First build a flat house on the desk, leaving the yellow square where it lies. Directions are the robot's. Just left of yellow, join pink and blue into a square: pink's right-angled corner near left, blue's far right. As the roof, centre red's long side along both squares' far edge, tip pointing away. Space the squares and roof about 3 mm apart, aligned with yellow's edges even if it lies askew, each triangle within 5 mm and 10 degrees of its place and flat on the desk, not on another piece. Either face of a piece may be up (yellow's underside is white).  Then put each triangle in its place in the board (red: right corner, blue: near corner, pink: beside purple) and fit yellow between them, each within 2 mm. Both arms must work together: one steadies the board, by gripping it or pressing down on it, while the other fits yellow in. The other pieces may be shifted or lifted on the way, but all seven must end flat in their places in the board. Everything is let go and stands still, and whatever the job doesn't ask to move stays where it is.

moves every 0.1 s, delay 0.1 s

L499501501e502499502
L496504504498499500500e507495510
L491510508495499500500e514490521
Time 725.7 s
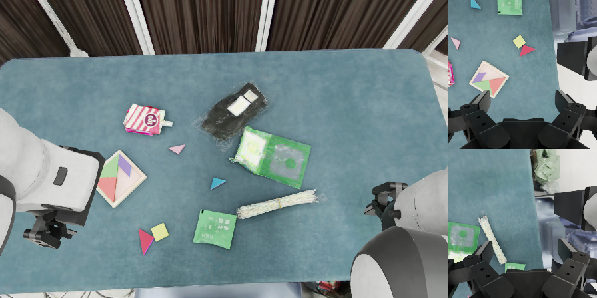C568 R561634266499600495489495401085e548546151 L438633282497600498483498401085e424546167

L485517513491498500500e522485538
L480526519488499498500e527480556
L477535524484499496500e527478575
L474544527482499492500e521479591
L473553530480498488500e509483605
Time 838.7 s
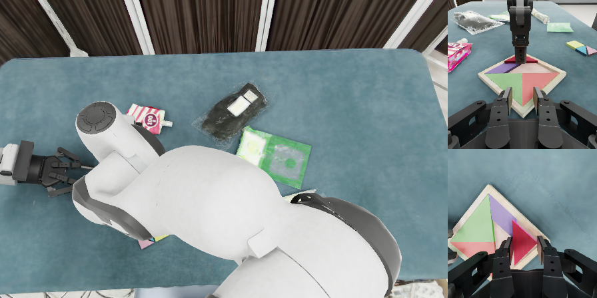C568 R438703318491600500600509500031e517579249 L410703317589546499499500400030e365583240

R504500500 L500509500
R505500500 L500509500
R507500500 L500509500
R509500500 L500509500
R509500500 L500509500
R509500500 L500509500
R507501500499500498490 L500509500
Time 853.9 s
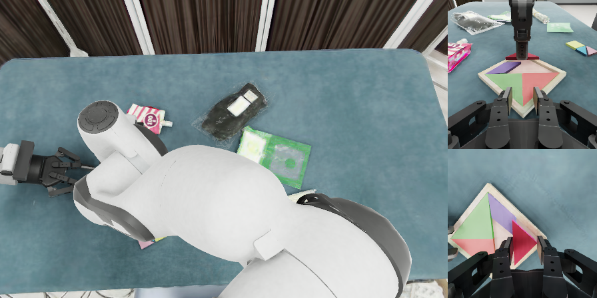C568 R439702317490600500600510500031e518578248 L410703317589545499499500400030e365583240

R498505502 L499509500
R498503503 L499509500
R498503503 L499509500
R498503503 L499509500
R498503503 L499509500
R498503503 L499509500
R498503503 L499509500
R498503503 L499509500
R498503503 L499509500
R499501503 L499509500
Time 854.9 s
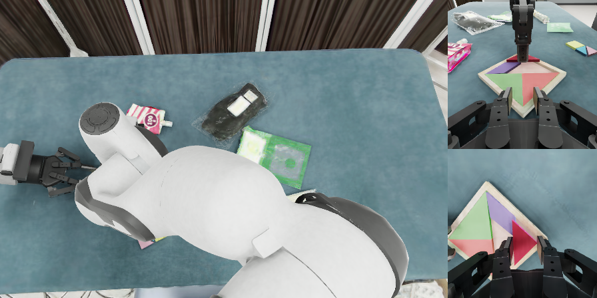C568 R439703317490600500600510500031e518578249 L410703317589545499499500400030e365583240

R499500503 L499509500
R499500503 L499509500
R499500503 L499509500
R500500502 L499509499
R500500502 L499509499
L500509499
L500509499
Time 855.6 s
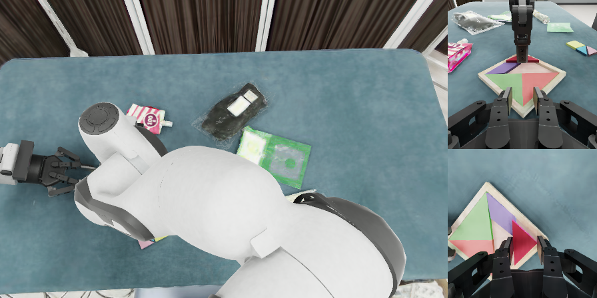C568 R438703317490599500599510500031e517579249 L410703318589545499499500400030e365583240

R502500501 L500509499
R503500502 L500509499
R505500502 L500509499
R506500502500499499490 L500509499
R506500502 L500509499
R506500502 L500509499
R504501502500499498490 L500509499
R503502502500499496490 L500509499
R503502502500499494490 L500509499
R502502501500499492490 L500509498
R503502501500500492490 L500509498
R504502500500501491490 L500509498
R505502498499502493490 L500509498
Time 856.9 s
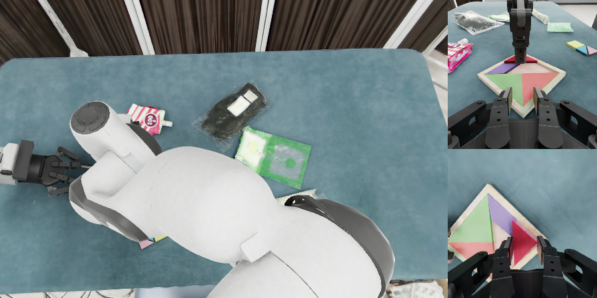C568 R438703319495600501600505503031e515580248 L410703318589545499499500400030e365583240

R506502498499502495490 L500509498
R507502497499502496490 L500509498
R507502497499502497490 L500509498
R507502497499502497490 L500509498
R507502496499502497490 L500509498
R507502496499502497490 L500509498
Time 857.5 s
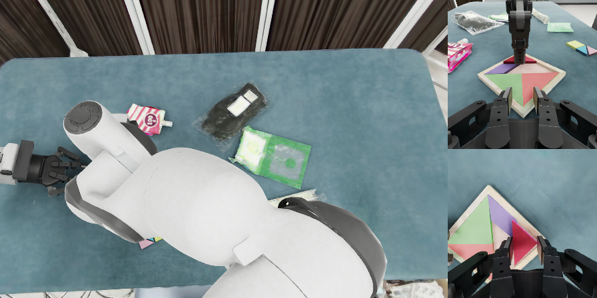C568 R438703319497600501600502503031e514581248 L410703318589545499499500400030e365583240

R507502496499502497490 L500509498
R506502496498501497490 L500509498
R506502496 L500509498
R504502497 L500509498
R503502497 L500509498
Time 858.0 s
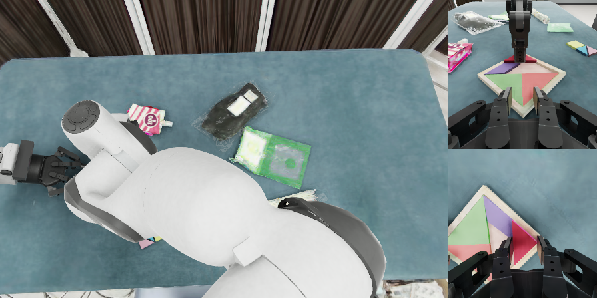C568 R439703319500600501600500501031e514581248 L410703318589545499499500400030e365583240

R502502497 L500509498
R502502498 L500509498
R502502498 L500509498
R502502498 L500509498
R502502498 L500509498
R502502498 L500509498
R502502498 L500509498
R502502498 L500509498
R502502498 L500509498
R502502498 L500509498
R501496499 L500509498
R500490499 L500509498
R500490499 L500509498
R499490500 L500509498
R499491500 L500509498
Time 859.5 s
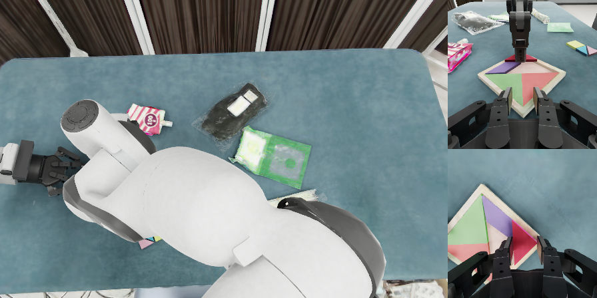C568 R439703318501600500600499501031e514581248 L410703318589545499499500400030e365583240

R499491500 L500509498
R498491500501500504490 L500509498
R497491500500500506490 L500509498
R496491499500500509490 L500509498
R496491499500500512490 L500509498
R495492498500499512490 L500509498
R495494497500499510490 L500509498
R495494496500498508490 L500509498
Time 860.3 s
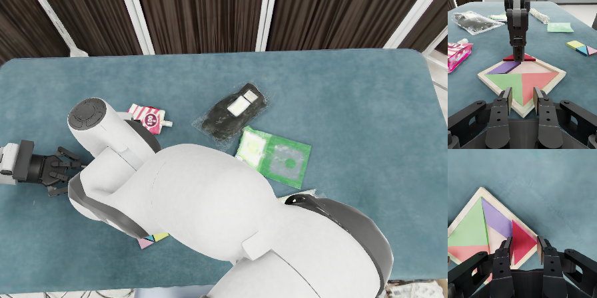C568 R440703319497600500600503500031e516580249 L410703318589545499499500400030e365583240

R494494496500498507490 L500509498
R494494496500498507490 L500509498
R494494496500498507490 L500509498
R494494496500498507490 L500509498
R495494496500498507490 L500509498
R495494496500499506490 L500509498
R495495496500499504490 L500509498
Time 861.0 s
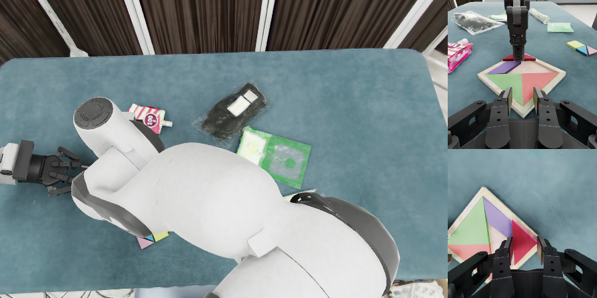C568 R439703319494600499600506501031e517580249 L410703318589545499499500400030e365583240

R496495496 L500509498
R497495497 L500509498
R498495500 L500509498
R500495503 L500509498
R501496504 L500509498
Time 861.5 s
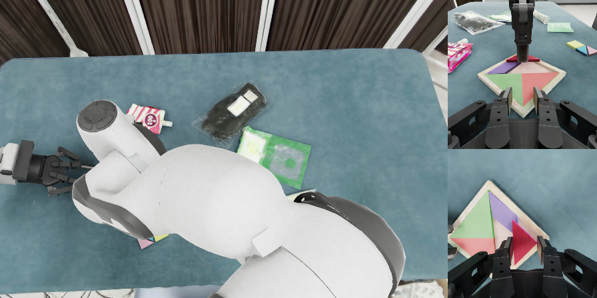C568 R438702317490600499600510502031e518579249 L410703318589545499499500400030e365583240

R502497503 L500509498
R502499502 L500509498
R502501501 L500509498
R502501501 L500509498
R502501500 L500509498
R501501500 L500509498
L500509498
L500509498
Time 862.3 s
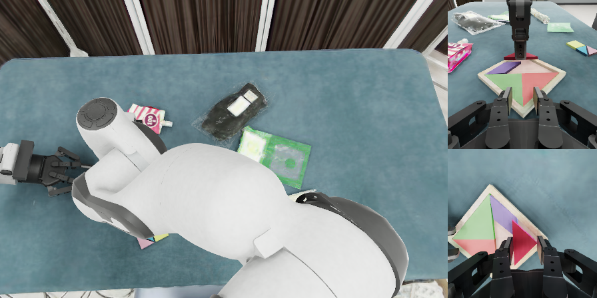C568 R438701318490600500600510502031e518578249 L410703318589545499499500400030e365583240

L500509498
R500502500 L500509498
R500502500 L500509498
R499504500 L500509498
R499505500 L500509498
R499507500 L500509498
R499508501 L500509498
R498507501 L500509498
R497506501 L500509498
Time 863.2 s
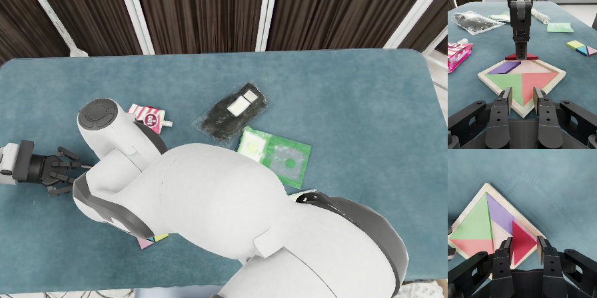C568 R439702318491600499600509502031e518578249 L410703318589545499499500400030e365583240

R497505501 L500509498
R497504502 L500509498
R497504502 L500509498
R497503503 L500509498
R497503503 L500509498
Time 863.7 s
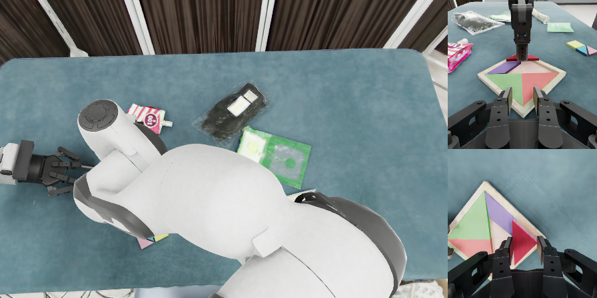C568 R439703318491600499600509502031e518579249 L410703318589545499499500400030e365583240

R497503503 L500509498
R497503503 L500509498
R497503503 L500509498
R498503502 L500509498
R498502502 L500509498
R499500502 L500509498
R499500502 L500509498
R499500502 L500509498
R499500502 L500509498
R499500502 L500509498
R499500502 L500509498
R499500502 L500509498
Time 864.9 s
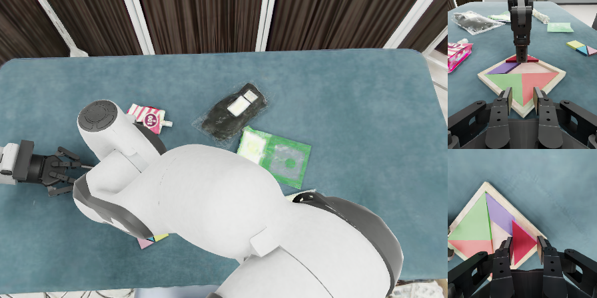C568 R439703318491600499600509502031e517579249 L410703318589545499499500400030e365583240

L500509498
L500509498
L500509498
R501500501 L500509498
R503500501 L500509498
R504500501 L500509498
R506500501 L500509498
R506500501 L500509498
R506500501 L500509498
R504501500500500498490 L500509498
R503502500500500497490 L500509498
R502502500500500495490 L500509498
R502502500500500493490 L500509498
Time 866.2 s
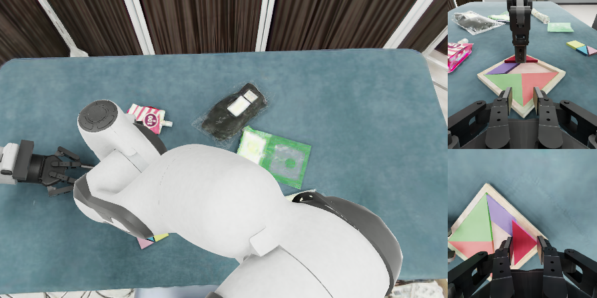C568 R438703318491600500600509502031e517580249 L410703318589545499499500400030e365584240

R503502500500501491490 L500509498
R503502499500501491490 L500509498
R505502497499502492490 L500509498
R507502496498502493490 L500509498
R507502496498502495490 L500509498
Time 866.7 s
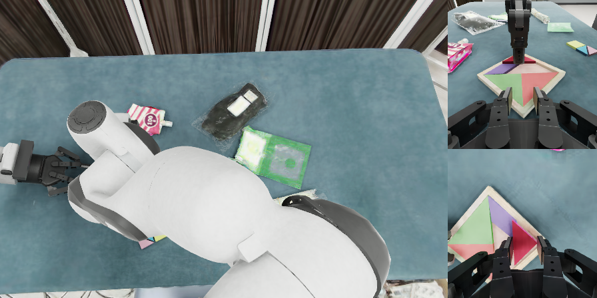C568 R438703319496600502600504504031e515581248 L410703318589545499499500400030e365584240

R507502496498502495490 L500509498
R507502496498502495490 L500509498
R507502495498502495490 L500509498
R507502495498502495490 L500509498
R507502495498502496490 L500509498
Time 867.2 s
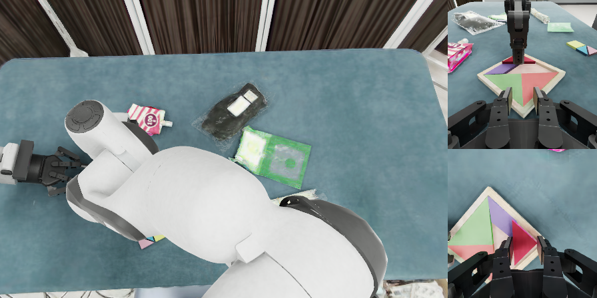C568 R438703320497600501600503503031e514581248 L410703318589545499499500400030e365584240

R507502495498501497490 L500509498
R506502495 L500509498
R505502496 L500509498
R505502496 L500509498
R504502496 L500509498
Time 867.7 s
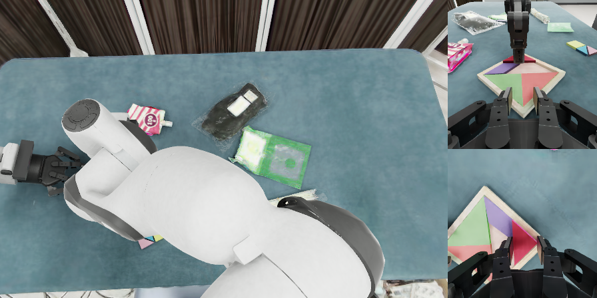C568 R438703319499600501600501502031e514581248 L410703318589545499499500400030e365584240

R504502496 L500509498
R504502497 L500509498
R504502497 L500509498
R504502497 L500509498
R503502497 L500509498
R503502497 L500509498
R503502497 L500509498
R503502497 L500509498
R503502497 L500509498
R504502497 L500509498
R504502497 L500509498
R504502497 L500509498
R504502497 L500509498
R504502497 L500509498
R504502497 L500509498
R504502497 L500509498
R504502497 L500509498
R504502497 L500509498
R504502497 L500509498
R504502497 L500509498
R504502497 L500509498
R503502497 L500509498
R503502498 L500509498
R503502498 L500509498
R504503497 L500509498
R505503497 L500509498
R505503497 L500509498
R505503497 L500509498
R505503497 L500509498
R505503497 L500509498
R505503497 L500509498
R505503497 L500509498
R505503497 L500509498
R505503497 L500509498
R505503497 L500509498
R505503497 L500509498
R505503497 L500509498
R505503497 L500509498
R505503497 L500509498
R505503497 L500509498
R505504497 L500509498
R505504497 L500509498
R505504497 L500509498
R505504497 L500509498
R505504497 L500509498
R505504497 L500509498
R505504497 L500509498
R505504497 L500509498
R505504497 L500509498
R505504497 L500509498
R505504497 L500509498
R505504497 L500509498
R505504497 L500509498
R505504497 L500509498
R502500498 L500509498
R500496499 L500509498
R500494499 L500509498
R500492499 L500509498
R500492500 L500509498
R499492500 L500509498
R500492498498500498490 L500509498
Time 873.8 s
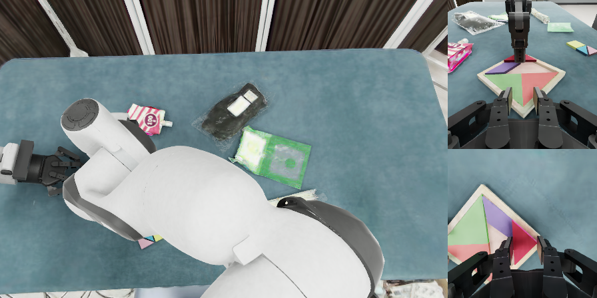C568 R439703319501600500600499502031e513581248 L410703318589545499499500400030e365584240

R502492497495500496490 L500509498
R502491495492500494490 L500509498
R502491494491500493490 L499509498
R496493497493500497490 L499509498
R491494500496499501490 L499509498
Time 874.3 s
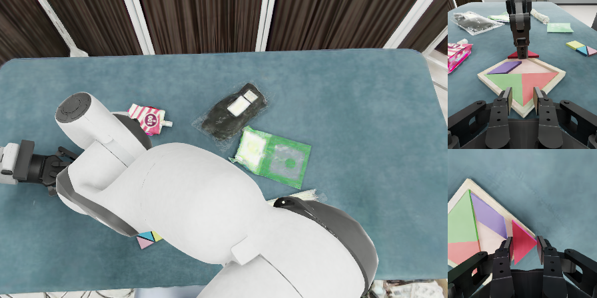C568 R443702317510599493600490501031e513583248 L411703318589545499499500400030e365584240

R488495500497499503490 L499509498
R489495500498499504490 L499509498
R489495500498499504490 L499509498
R489495500498499504490 L499509498
R489495500498499504490 L499509498
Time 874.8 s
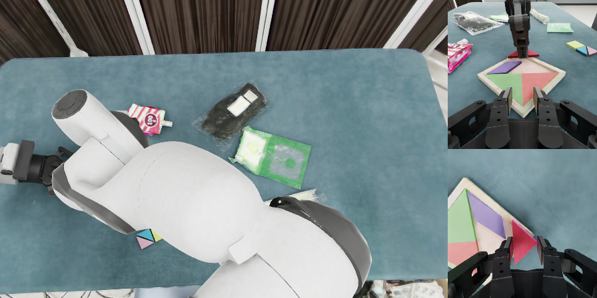C568 R443702317512599491599488501031e512584249 L411703318589545499499500400030e365584240

R489495500499499504490 L499509498
R490495500499499504490 L499509498
R492495500500499503490 L499509498
R495495501 L499509498
R498496501 L499509498
